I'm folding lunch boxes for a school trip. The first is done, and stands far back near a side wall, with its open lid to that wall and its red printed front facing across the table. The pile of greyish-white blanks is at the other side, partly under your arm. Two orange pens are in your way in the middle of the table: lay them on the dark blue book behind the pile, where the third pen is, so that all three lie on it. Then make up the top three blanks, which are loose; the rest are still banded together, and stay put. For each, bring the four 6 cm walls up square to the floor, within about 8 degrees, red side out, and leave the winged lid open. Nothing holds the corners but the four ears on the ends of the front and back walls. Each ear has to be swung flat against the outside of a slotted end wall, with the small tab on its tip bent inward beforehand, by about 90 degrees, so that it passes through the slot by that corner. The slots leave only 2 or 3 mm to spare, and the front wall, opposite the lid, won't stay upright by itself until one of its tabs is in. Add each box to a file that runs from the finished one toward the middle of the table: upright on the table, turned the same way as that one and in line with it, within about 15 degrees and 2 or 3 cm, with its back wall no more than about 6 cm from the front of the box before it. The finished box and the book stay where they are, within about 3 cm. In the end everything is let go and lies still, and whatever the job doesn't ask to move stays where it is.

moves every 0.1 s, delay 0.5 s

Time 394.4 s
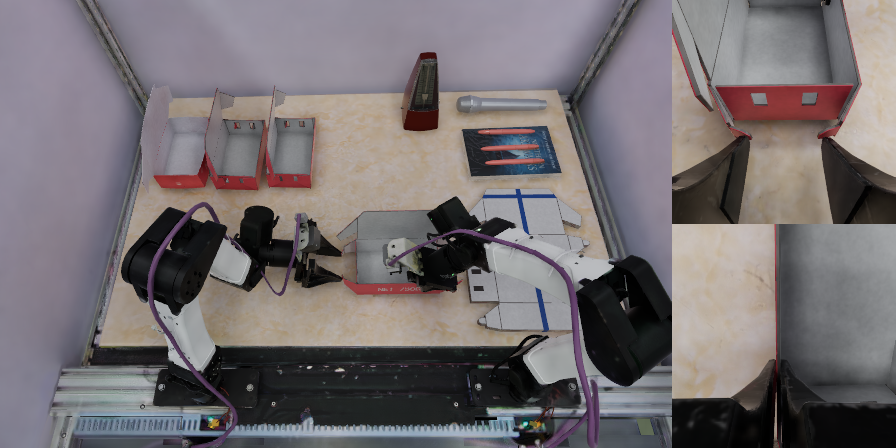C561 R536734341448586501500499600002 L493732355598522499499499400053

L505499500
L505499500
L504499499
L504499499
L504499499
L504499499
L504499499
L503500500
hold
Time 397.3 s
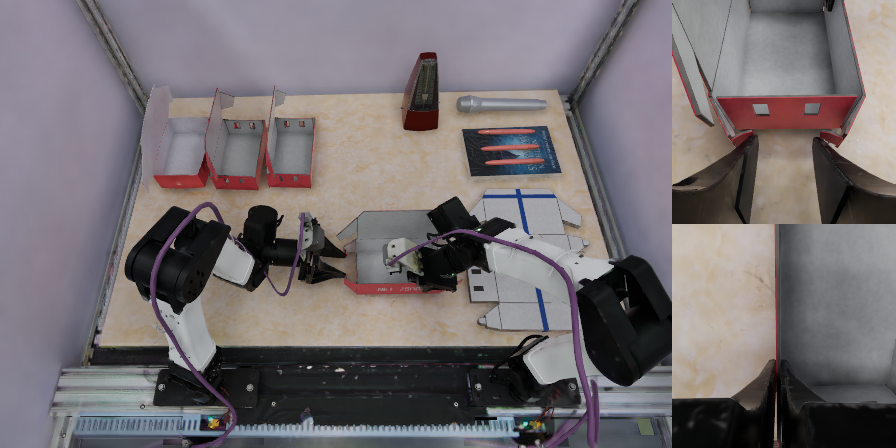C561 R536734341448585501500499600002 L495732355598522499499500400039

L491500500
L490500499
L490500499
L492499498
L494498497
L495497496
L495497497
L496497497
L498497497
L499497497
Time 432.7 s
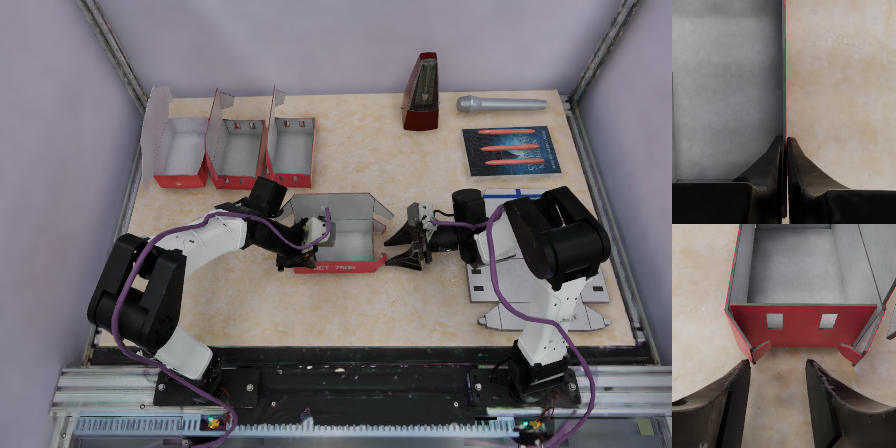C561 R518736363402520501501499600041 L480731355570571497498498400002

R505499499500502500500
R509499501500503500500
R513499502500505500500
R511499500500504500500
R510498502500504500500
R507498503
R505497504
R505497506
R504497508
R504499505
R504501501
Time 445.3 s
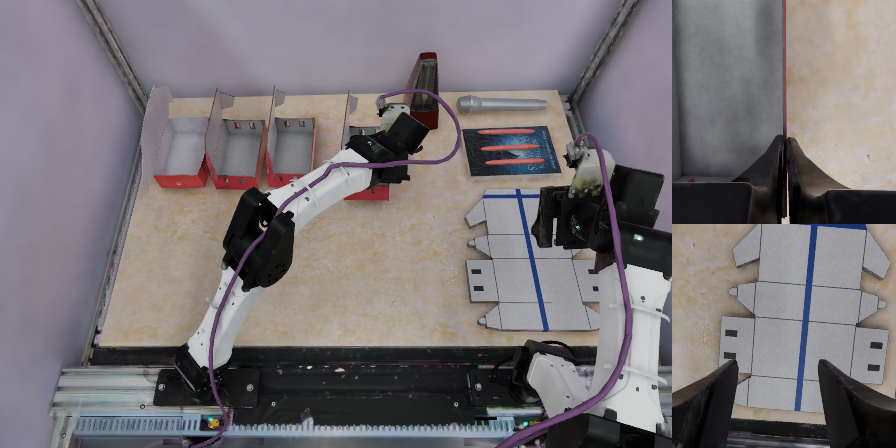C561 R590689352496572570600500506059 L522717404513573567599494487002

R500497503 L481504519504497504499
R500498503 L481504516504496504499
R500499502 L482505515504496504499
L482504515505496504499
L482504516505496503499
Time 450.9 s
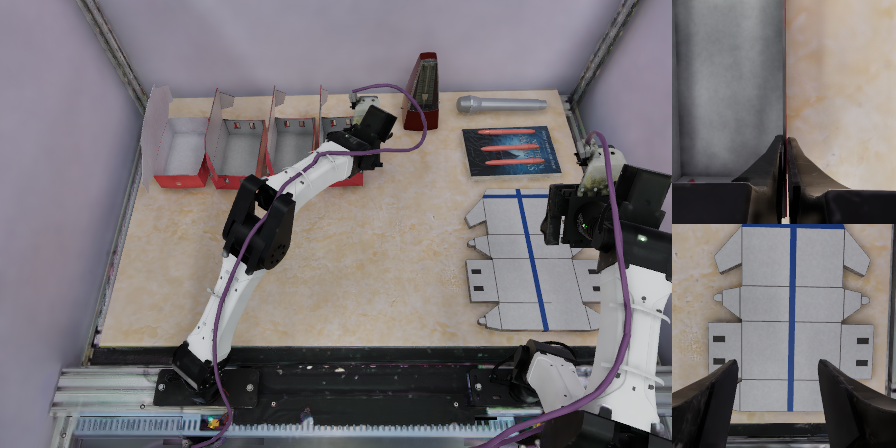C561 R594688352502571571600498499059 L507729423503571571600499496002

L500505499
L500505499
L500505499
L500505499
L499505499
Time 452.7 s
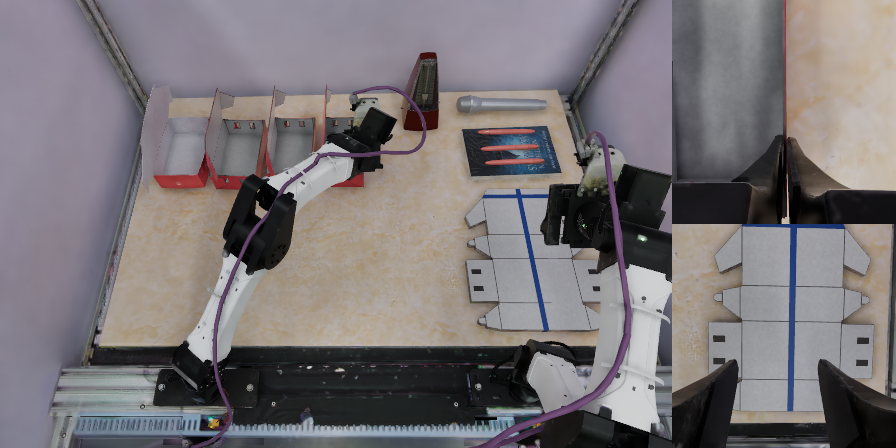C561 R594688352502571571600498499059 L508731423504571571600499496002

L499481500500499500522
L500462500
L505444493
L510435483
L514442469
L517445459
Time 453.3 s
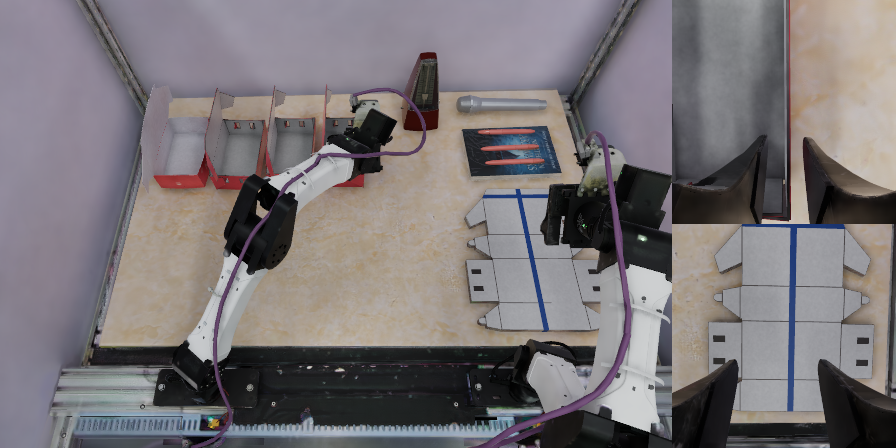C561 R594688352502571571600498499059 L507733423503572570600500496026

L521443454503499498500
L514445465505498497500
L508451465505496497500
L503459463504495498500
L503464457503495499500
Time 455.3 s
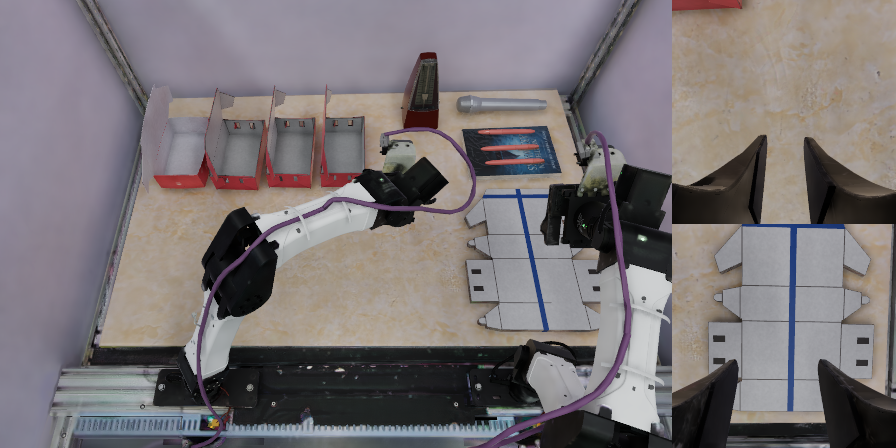C561 R594688352502571571600498499059 L519713376504575566600502493027

L489475486505496499500
L489476487505497499500
L489477487505497499500
L488477487505497499500
L490476490505497498500
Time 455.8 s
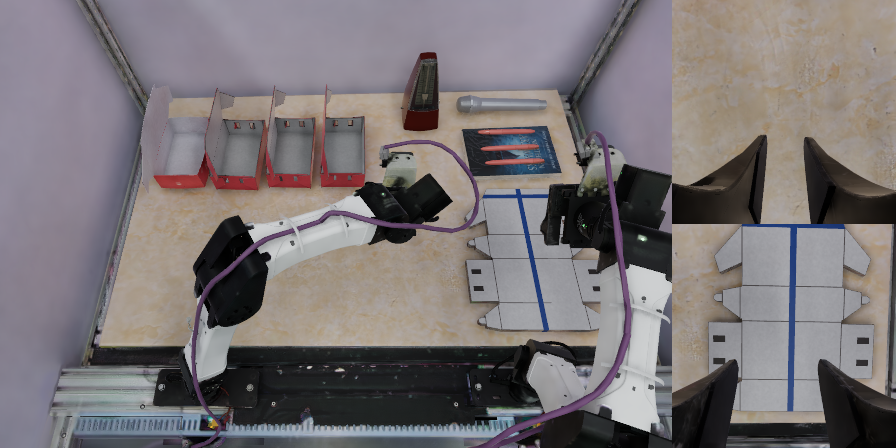C561 R594688352502571571600498499059 L519711369504574567600501494027

L490476493505497498500
L490477495505497498500
L490477496505497499500
L490478496505498499500
L490477497505498499500
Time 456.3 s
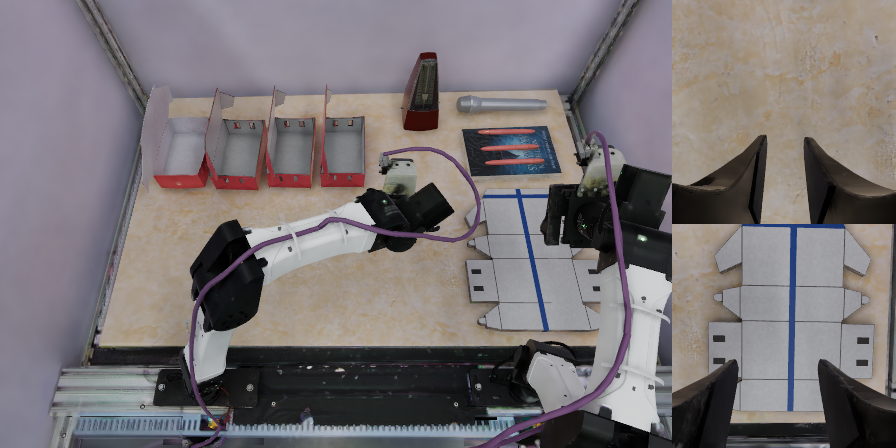C561 R594688352502571571600498499059 L519711365503574567600501494027

L492479497504498499500
L494484499503498499500
L497494500
hold
L501503501
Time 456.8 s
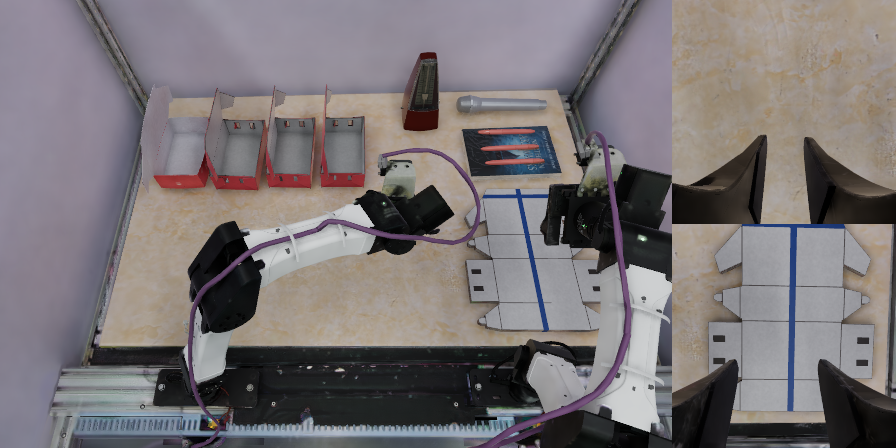C561 R594688352502571571600498499059 L518710364503574568600501495027

L503502501
L503502501
L503502501
L503502501
L503502501
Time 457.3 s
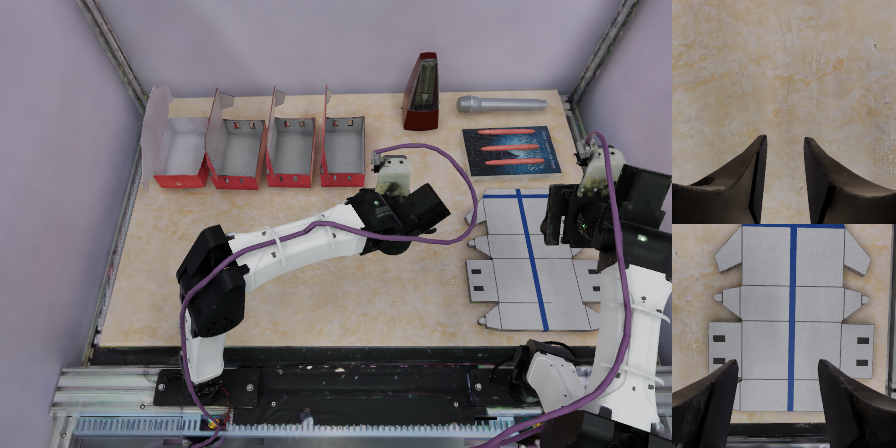C561 R594688352502571571600498499059 L516704363502571570600500497027

L503502501
L502502500
L502503500
L501504500
L501504500
L501503500
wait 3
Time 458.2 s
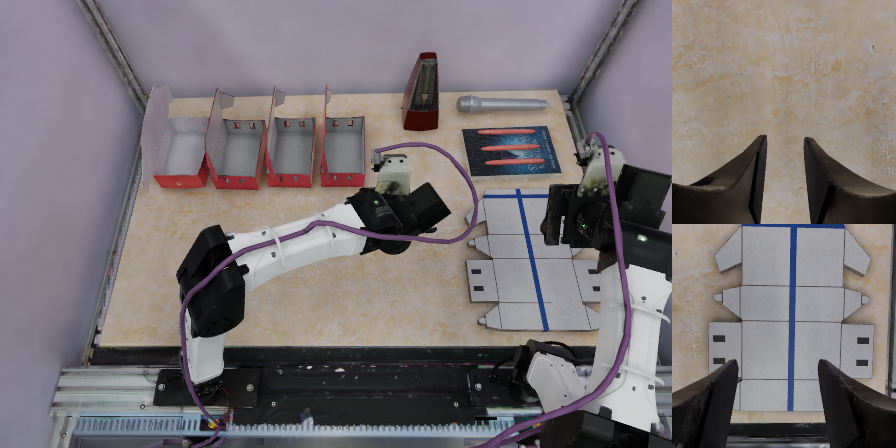C561 R594688352502571571600498499059 L516704363502571571600500497027

hold
hold
hold
hold
hold
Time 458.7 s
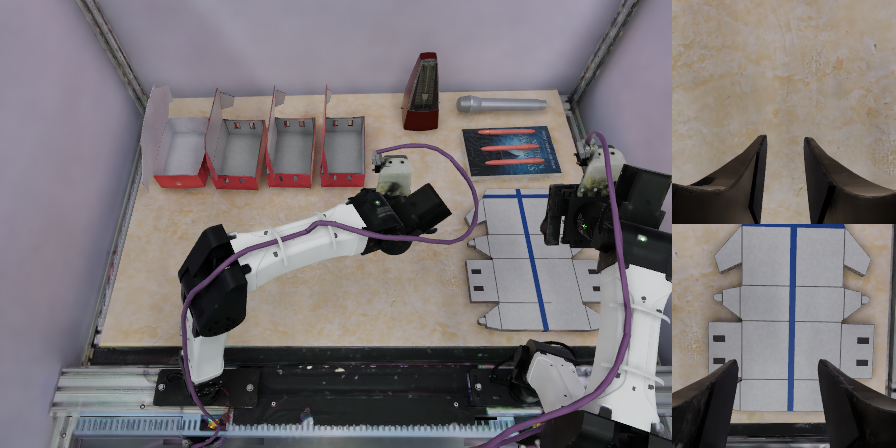C561 R594688352502571571600498499059 L516705363502571570600500497027

hold
hold
hold
hold
hold
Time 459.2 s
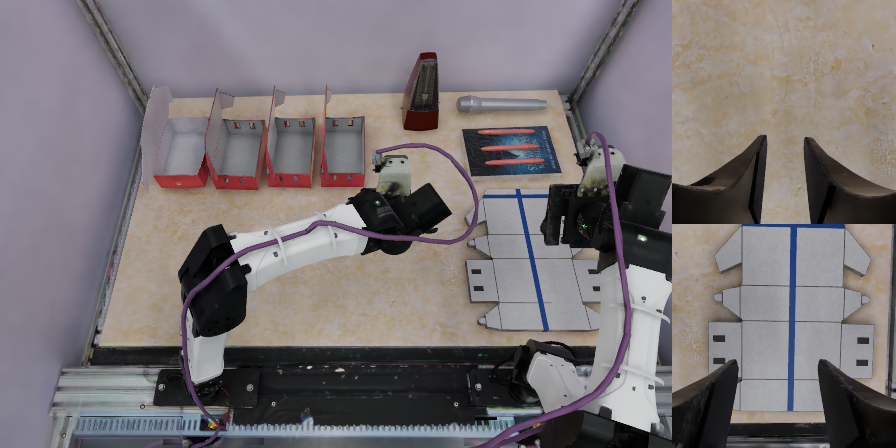C561 R594688352502571571600498499059 L516705363502571570600500497027

done
